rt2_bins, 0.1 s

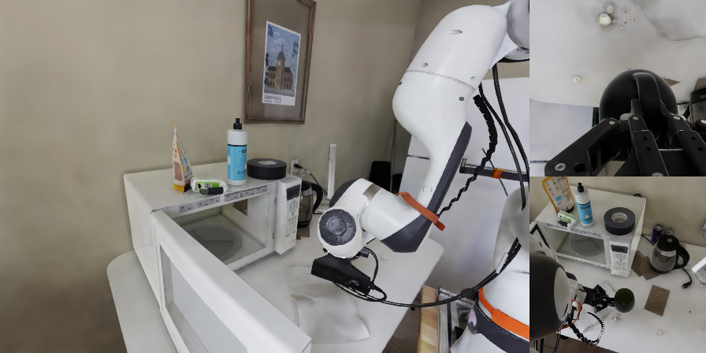R 342 -103 132, 11 -78 -62, 99 15 -2, 19. Camera 193 550 544, 57 -77 -28, -79 -61 4

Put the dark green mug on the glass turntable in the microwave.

0 133 137 129 128 128 135 255
